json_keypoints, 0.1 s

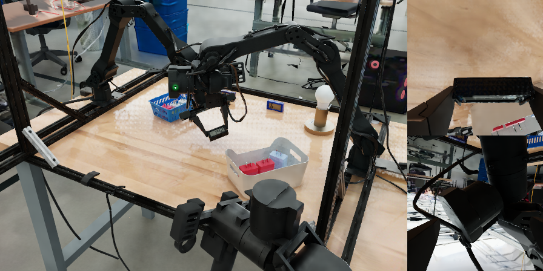R -60 -18 242, 84 48 -27, -52 84 -13, 79. L -44 -34 56, -26 -56 -79, 66 -70 28, 61. Camera -984 -504 647, 76 41 -50, 48 -88 0
{"right": {"points": [-160.6, -74.9, 274.6, -34.2, -59.8, 248.6, -86.0, 24.2, 236.0]}, "left": {"points": [-12.5, 33.4, 150.6, -17.2, -61.8, 67.3, -70.6, -5.6, 45.1]}}

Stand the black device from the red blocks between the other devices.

{"right": {"points": [-160.6, -74.9, 274.6, -34.3, -59.7, 248.6, -86.0, 24.1, 236.0]}, "left": {"points": [26.5, 14.3, 158.6, 45.0, -77.0, 75.9, 9.1, -30.6, 43.7]}}
